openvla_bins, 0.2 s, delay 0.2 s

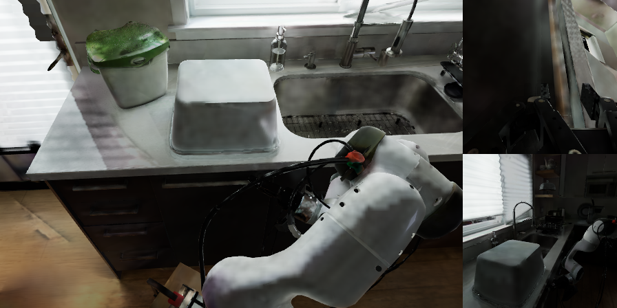R 66 85 979, -89 -45 8, 2 -22 -97, 40. Camera 705, 0 -68 -73

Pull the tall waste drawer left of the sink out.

128 128 128 128 128 128 114
